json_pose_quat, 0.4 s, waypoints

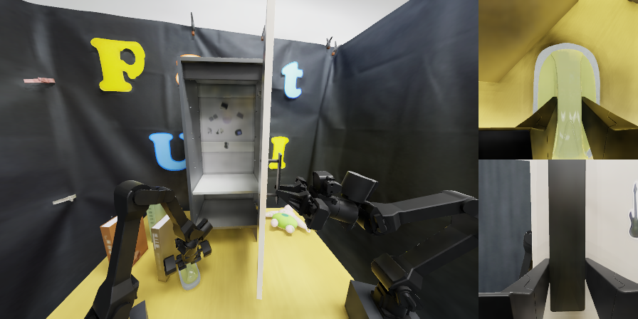R 81 -51 489, 23 94 27, 97 -24 0, 28. L 264 273 62, 35 21 -91, 48 -88 -1, 18. Camera -264 93 656, 97 -9 -22, -10 -100 0
{"right": {"position": [0.081, -0.051, 0.489], "rotation": [0.490, -0.476, -0.374, -0.627], "gripper": 0.028}, "left": {"position": [0.264, 0.273, 0.062], "rotation": [0.058, -0.948, -0.242, -0.198], "gripper": 0.018}}

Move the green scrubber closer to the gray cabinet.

{"right": {"position": [0.079, -0.050, 0.488], "rotation": [0.491, -0.473, -0.379, -0.626], "gripper": 0.024}, "left": {"rotation": [0.059, -0.948, -0.244, -0.197], "gripper": 0.006}}
